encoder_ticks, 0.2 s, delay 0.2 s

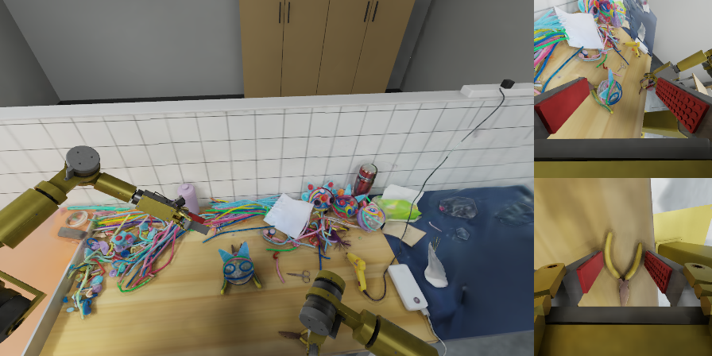R joints -88 100 -150 88 -2 -99 -21, 304 -140 11, -1 0 -100, -99 14 1, 58. L joints -128 -73 122 -69 -83 78 32, 533 176 255, -4 -81 -59, -76 -36 54, 83. Torso joints 322. Base. Camera 63 0 883, 74 -1 -67, -1 -100 1
1052,3184,340,3052,2022,927,1804,58,587,1213,3440,1266,1106,2937,2408,83,322,0,0,2048

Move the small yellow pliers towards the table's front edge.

1051,3184,340,3056,2022,924,1802,58,587,1213,3440,1266,1106,2937,2408,83,322,0,0,2048
